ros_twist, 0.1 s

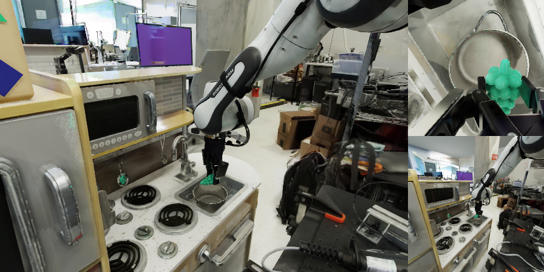R 681 -179 60, 0 -1 -100, -93 38 0, 41. Camera 241 402 506, 60 -71 -36, -76 -65 3

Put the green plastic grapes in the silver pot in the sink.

twist: {linear: {x: 0.000, y: -0.010, z: -0.014}, angular: {x: 0.00, y: 0.00, z: 0.00}}
gripper: {position: 0.002}
